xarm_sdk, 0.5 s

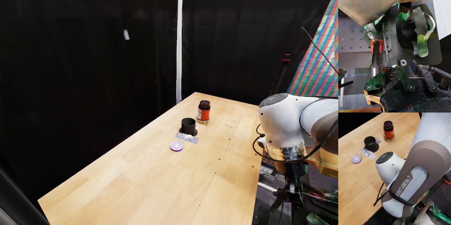R 192 212 18, -47 0 -88, 0 100 0, 32. Camera 356 660 477, 55 -67 -50, -78 -63 -1
arm.set_servo_cartesian([191.8, 211.6, 17.6, 179.8, -28.0, 180.0])
arm.set_gripper_position(310)

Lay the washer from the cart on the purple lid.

arm.set_servo_cartesian([179.0, 210.2, 4.2, 179.8, -28.0, 179.9])
arm.set_gripper_position(311)
